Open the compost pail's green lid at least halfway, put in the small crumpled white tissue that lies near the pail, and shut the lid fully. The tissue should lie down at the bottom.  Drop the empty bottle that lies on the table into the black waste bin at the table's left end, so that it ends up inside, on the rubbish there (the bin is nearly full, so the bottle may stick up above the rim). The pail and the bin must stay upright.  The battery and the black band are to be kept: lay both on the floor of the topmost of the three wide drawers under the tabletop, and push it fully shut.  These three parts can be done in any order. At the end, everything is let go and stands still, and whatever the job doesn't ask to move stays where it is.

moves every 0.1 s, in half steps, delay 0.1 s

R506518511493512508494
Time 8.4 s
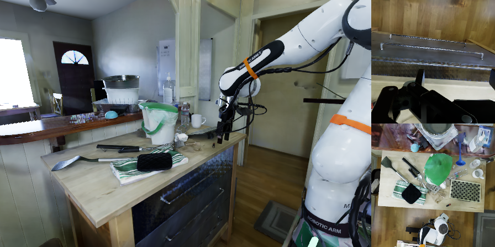C514 R549578458490599491447487416087e620468373

R510536520488524517494
R514554532481536525490
R516564541480540530495
R517566545480542530491
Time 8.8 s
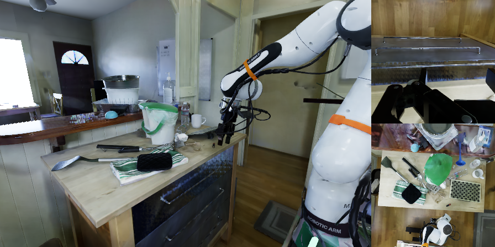C514 R550582459481597485439477424078e619468376

R515566546481542532495
R512562546481542532491
R512562546483544530495
R513560548482544529491
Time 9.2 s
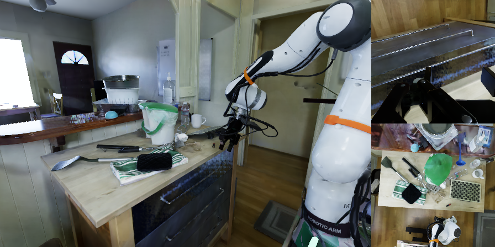C514 R552591464462590480430458443068e614468383

R516560548483542528495
R517560550482542526491
R516560551481542527494
R513558550479542529489
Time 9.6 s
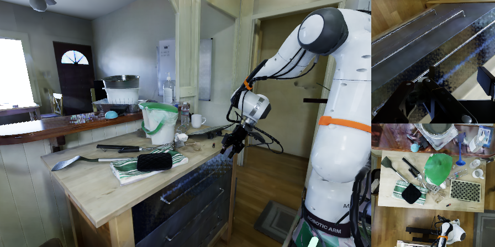C514 R555600468445581481426442465059e609470391

R513556553480540530494
R514556555480540530490
R514558558480540530495
R514560558480540530490
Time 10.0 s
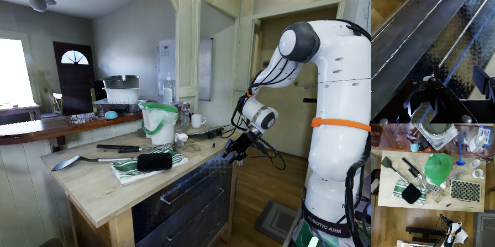C514 R557608473430570487431429488048e602474401

R514560558480540530495
R504564558480540530491
R492568556481540532495
R463568551482538529494
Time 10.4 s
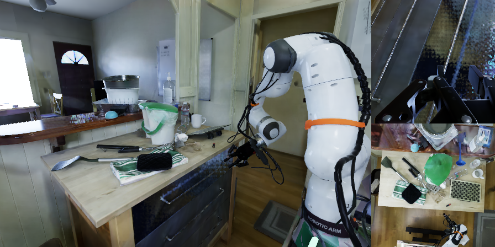C514 R559617479419558496442419511037e596481413

R439568546483534528500
R436556538487526522500
R431546532490520517500
R433536531494516515500
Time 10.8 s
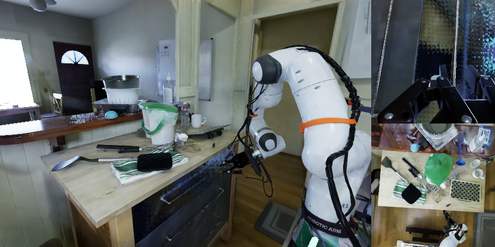C514 R552626483412548506455415528033e591489423

R452520526496512511500
R473508523498508507500
R489500521499506506466
R496494521499504506466
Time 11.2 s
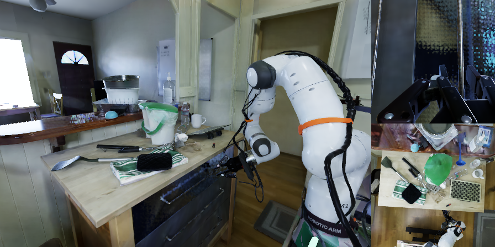C514 R545631484411545509460414532030e588493427

R496492518499504506469
R498494517499504506478
R501500512498504501488
R501502512498504501489
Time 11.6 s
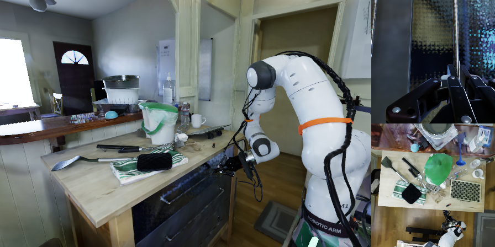C514 R545629485410543509461413531011e588494427

R501502512498504501489
R501502512498504501489
R501502512
R501502512
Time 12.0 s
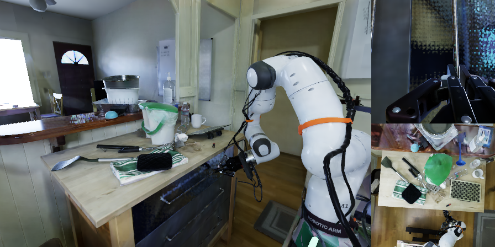C514 R545629485410543510462413532011e588494427

R501502512
R501502512
R524502492
R547502472
R564502459
R585502440
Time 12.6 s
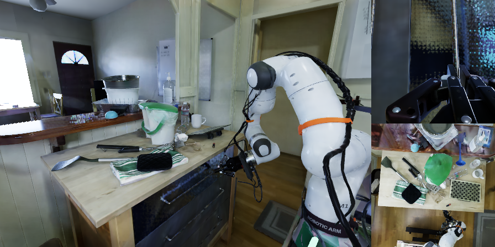C514 R545629484410541510464413533011e589494428

R603502424
R608502418502500493490
R616502412503500490490
R618502411503500490490
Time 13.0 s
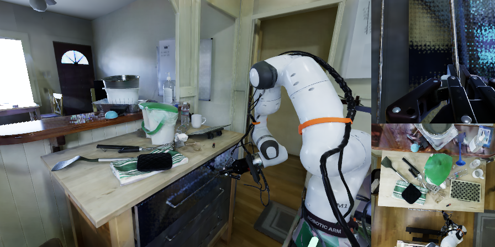C514 R553629478409540510466412534011e592493428

R612502415503500490490
R612502415503500490490
R610502417503500490490
R605502420503500490490
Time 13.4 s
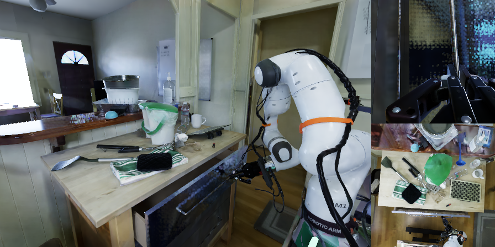C514 R564629469409540510466412534011e597491428

R605502420503500490490
R607502419503500490490
R602502423504500492490
R596502427504500492490
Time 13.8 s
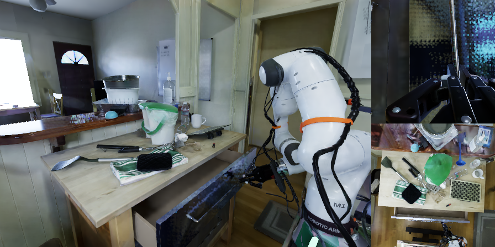C514 R575629459409540510465413534011e602490428

R587502436504500492490
R576502445504500492490
R566502455504500492490
R558502461504498492490
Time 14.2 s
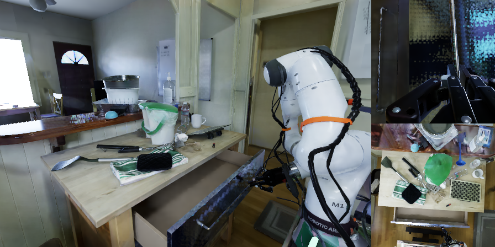C514 R584629452409540510465413534011e606490428

R550502467504498492490
R545502471504498492490
R544502472502498493490
R544500472502498493490
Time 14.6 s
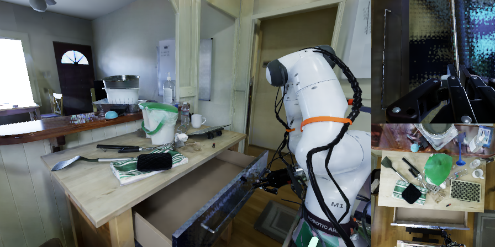C514 R587629449409541511465413534011e608490428

R545500471504498495490
R544500472504498495490
R539500475504498495490
R535500481504498495490
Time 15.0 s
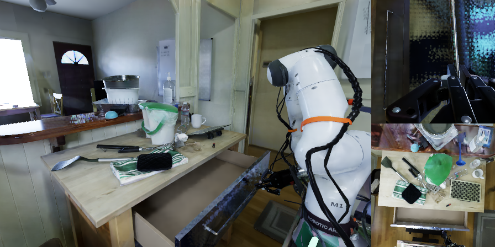C514 R589629447409541510465413534011e609490428

R531500484504498495529
R529500485504498495529
R528500487504498495528
R515498481504496495519
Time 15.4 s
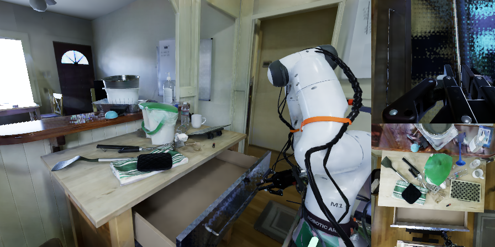C514 R592630447410542512464413535024e610490428

R501498479503492498511
R490496480502492499500
R486496485
R487496490
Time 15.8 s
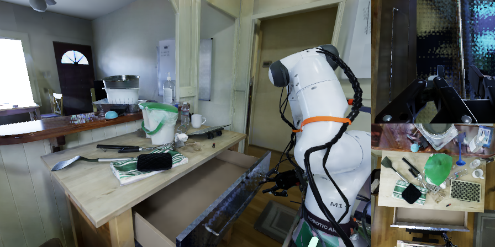C514 R595630446410543511463413533039e611490428

R490496493
R490496497
R494496499
R497494502
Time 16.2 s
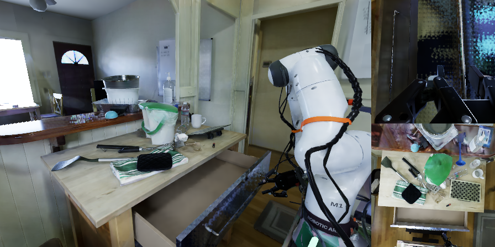C514 R594630444410543510462414533039e610490428

R498494504
R501496504
hold
hold
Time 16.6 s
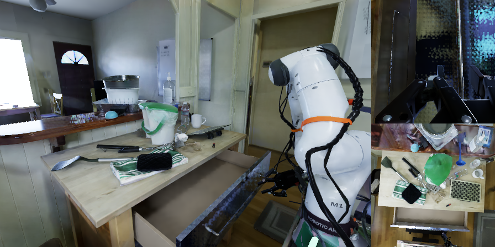C514 R593629445410543510462413532039e610489427

hold
hold
R524490499500502500506
R546478495500502500506
R558446504508494497509
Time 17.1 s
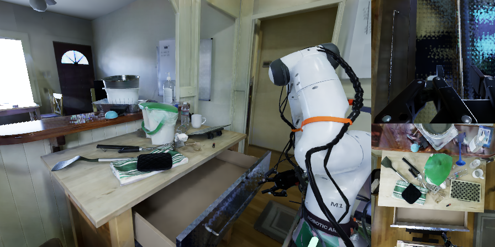C514 R594629444410544510461414532043e611488426

R559416515515486494500
R537392535524478489500
R512380549529472485500
R488376554531466481500
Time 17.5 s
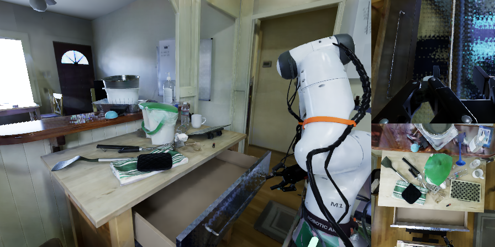C514 R602621444412547506456413523050e615481417

R473378553533464480500
R461388552534464482500
R457396550535466483500
R453414548535466483500
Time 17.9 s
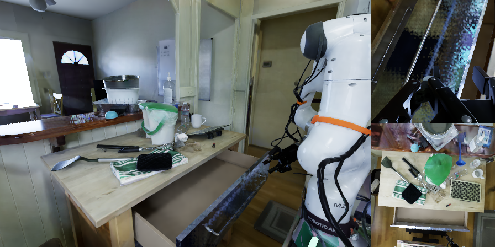C514 R600603454418557497444418495050e621471392

R451428547534464482500
R445446547531464481500
R445458549530464480500
R443470554527464479505
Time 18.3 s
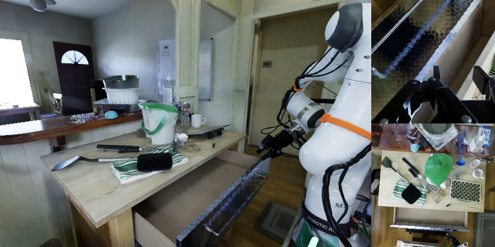C514 R592593461424564495440426470050e625469379

R442478556526464478505
R442484559526464478506
R442490559529462478500
R442494559529460478500
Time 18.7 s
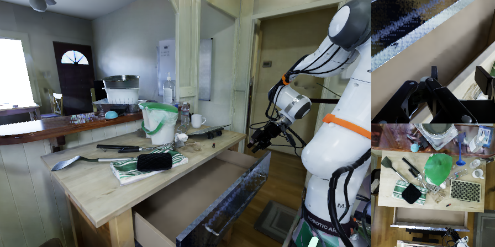C514 R584589468430572493439436453056e625468377

R444500558529460478500
R443504561529460478500
R444508562527460477500
R443512564527458477505
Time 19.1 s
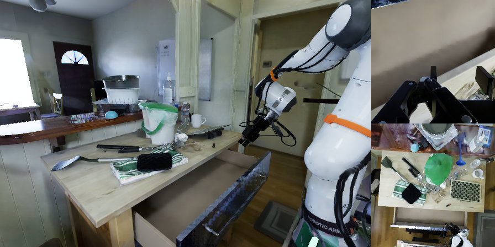C514 R574585476439579495444453432057e622468379

R441512565528458474505
R441514568528458474506
R439514569528458474500
R438514567526460475500
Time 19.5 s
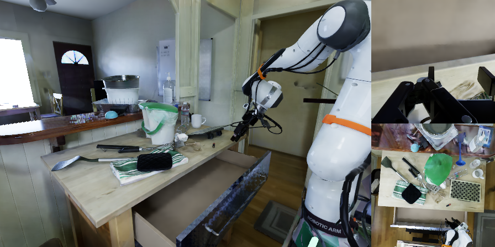C514 R566584483447585498452468418063e618468383

R438516567526460475500
R438518567525460476500
R436522568525460476500
R437536566523464477505
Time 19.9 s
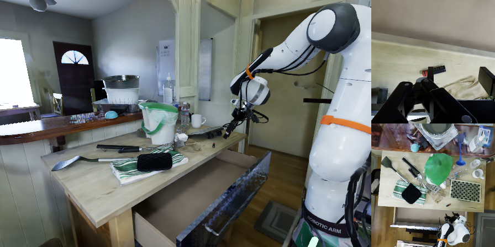C514 R557582491456590503464485408064e612469387

R438550560520468480505
R454552545512476483500
R464564535505482486500
R472566526502486489500
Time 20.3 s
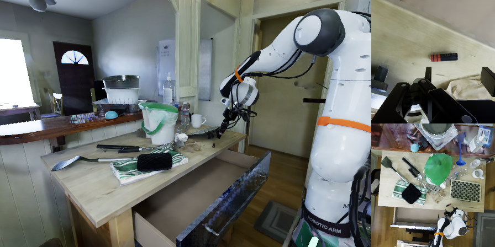C514 R549584498461592508475498403069e606470391

R474566522501488492500
R475560519501490494500
R474556515499492496500
R475550514499494498500
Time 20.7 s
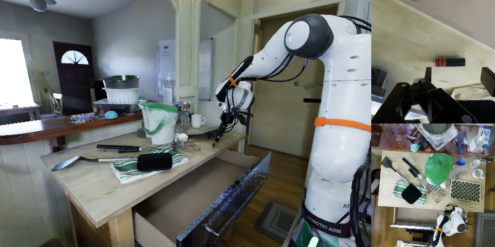C514 R548589500464593508478500402069e601471395

R477548513
R477546510
R477546510496494498500
R477546510496494498500
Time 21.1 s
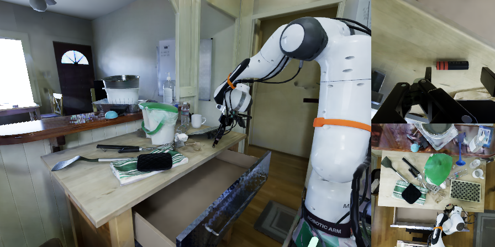C514 R546592500464593509478501402069e599472397

R478542511
R480538510
R484534509
R483530508
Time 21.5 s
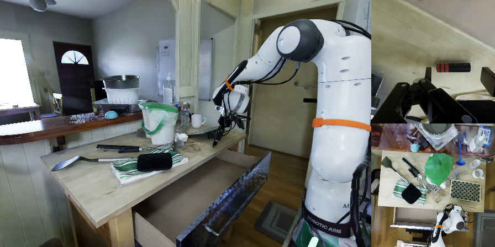C514 R546594501465593508478500402069e597473398

R485528506
R486526505
R491520504
R494512502
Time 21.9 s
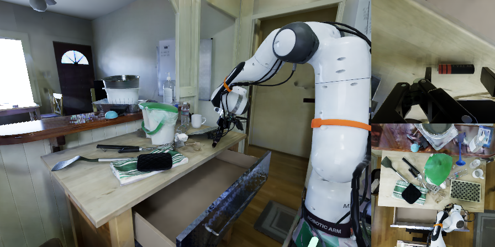C514 R544597501465593507480500402069e596474400

hold
R500496497
R501492494
R502492493
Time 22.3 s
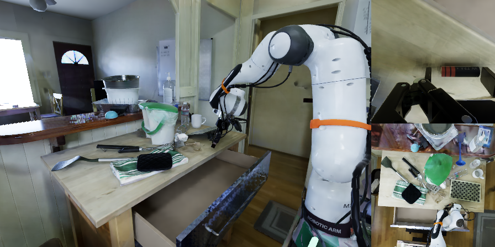C514 R543599502466594507481500402069e594475402

R504494492
R504494492
R504494495
R504494495
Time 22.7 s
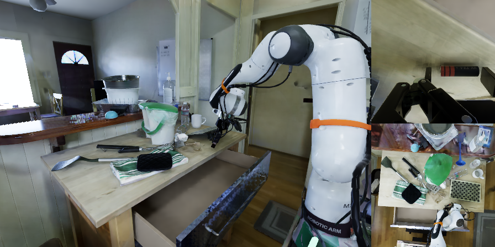C514 R543599502465594506481500402069e594475402

R504494495
R504496495
R504500495
R504502495
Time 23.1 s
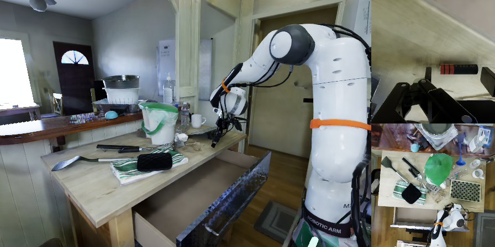C514 R543597502465593506481499402069e594475401

R504504495
R502504496
R503502498
hold
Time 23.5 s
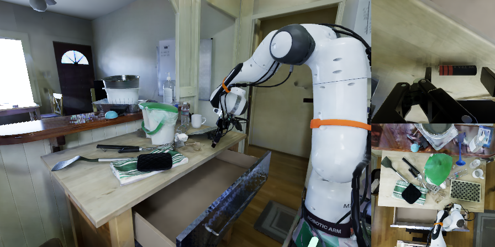C514 R544598501465593506481499402069e594475401

hold
hold
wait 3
R501502502502500499460
R501502502502500499460
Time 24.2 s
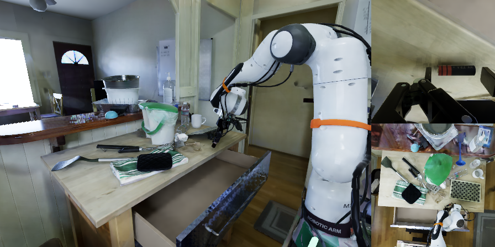C514 R544598501465593506481499402066e595475401

R501502502502500499460
R500500503502500499460
R500500503502500499460
R500502503502500499460
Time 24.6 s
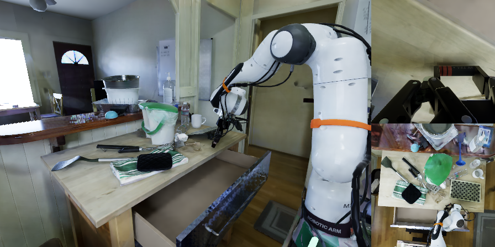C514 R544598501465593506481499402050e595475401

R500502503502500499460
hold
hold
hold
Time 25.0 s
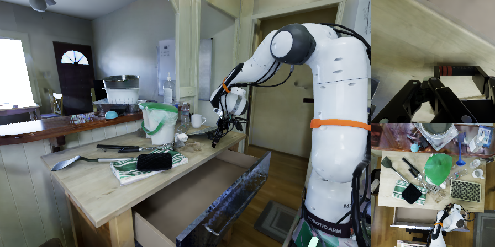C514 R544598502465593507480499402050e595475401

hold
R515472494498504501490
R532444486497508500490
R550442470492522503490
R561446451486536505490
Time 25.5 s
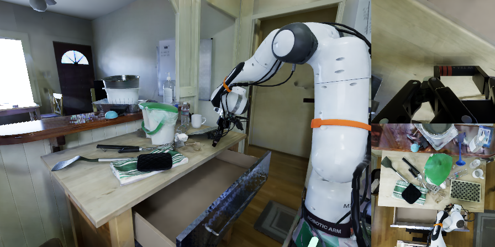C514 R546594502466594508478501402049e598473398

R566468432482546506490
R566484422479550506490
R560506424480550507490
R555522431482548506490
